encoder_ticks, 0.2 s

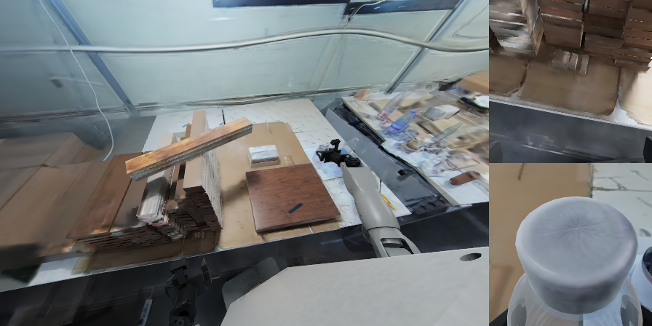R joints 10 -27 -32 83 -18 -23 24, 525 -690 169, 89 -15 -43, -18 -98 -1, 60. L joints -51 7 -2 -140 4 44 -2, 275 202 181, 70 -6 -71, -9 -100 0, 89. Torso joints -38. Base. Head -25 52. Camera 179 26 824, 57 -26 -78, -42 -91 0
2162,1742,1682,2991,1839,1788,2318,60,1464,2127,2023,451,2095,2546,2022,89,-38,0,0,2048,1765,2635

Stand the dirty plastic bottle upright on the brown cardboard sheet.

2114,1736,1736,2973,1853,1788,2319,50,1464,2127,2023,451,2095,2546,2022,89,-38,0,0,2048,1765,2634
